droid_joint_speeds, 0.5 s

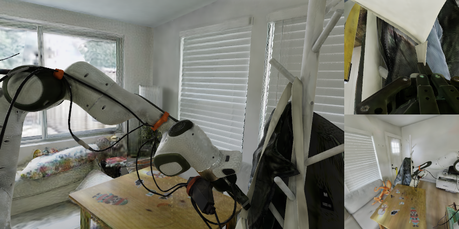R joints -9 10 -17 -121 41 172 -38, 630 -333 133, 64 -23 -74, 39 92 5, 3. Camera 6 -715 506, 63 77 -14, 78 -63 4

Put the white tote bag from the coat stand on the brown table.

[0.02, -0.21, -0.15, -0.12, -0.48, 0.02, 0.16, 1.00]
